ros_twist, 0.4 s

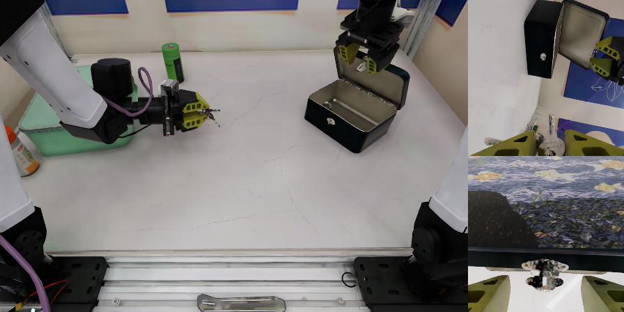R 376 -272 173, 14 -14 -98, -78 -62 -3, 43. L 326 56 100, 22 -96 -17, 17 -13 98, 16. Camera -150 -21 477, 67 2 -74, 1 -100 -3

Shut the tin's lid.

right_twist: {linear: {x: 0.000, y: 0.000, z: -0.012}, angular: {x: 0.00, y: 0.01, z: 0.00}}
right_gripper: {position: 0.030}
left_twist: {linear: {x: 0.000, y: 0.000, z: 0.000}, angular: {x: 0.00, y: 0.00, z: 0.00}}
left_gripper: {position: 0.000}
